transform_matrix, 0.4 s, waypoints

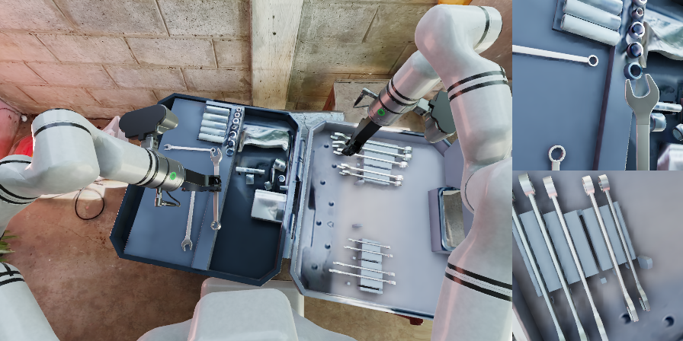R 423 -221 106, -5 13 -99, -88 47 11, 21. L 318 88 108, 10 -40 -91, 0 -92 40, 10. Camera 152 0 705, 33 -1 -94, 1 -100 1
right matrix: -0.479 -0.876 -0.055 0.423 -0.873 0.469 0.134 -0.221 -0.092 0.112 -0.989 0.106; gripper: 0.021
left matrix: 0.995 0.004 0.101 0.318 0.044 -0.917 -0.396 0.088 0.091 0.399 -0.913 0.108; gripper: 0.010

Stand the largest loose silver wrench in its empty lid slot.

right matrix: -0.743 -0.657 -0.129 0.392 -0.666 0.707 0.238 -0.168 -0.066 0.263 -0.963 0.139; gripper: 0.022
left matrix: 0.958 0.117 0.261 0.311 0.274 -0.635 -0.722 -0.020 0.081 0.763 -0.641 0.118; gripper: 0.000
